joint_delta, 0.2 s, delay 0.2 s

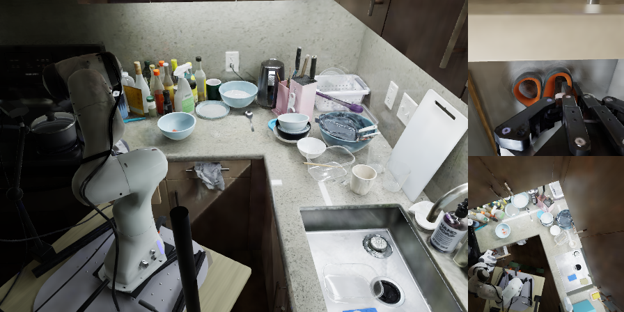R joints 60 39 -8 -135 -26 186 52, 290 419 -110, 14 13 -98, -49 87 4, 6. Camera -475 -581 919, 71 35 -61, 45 -89 0

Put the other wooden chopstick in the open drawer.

R502494493488487513504514
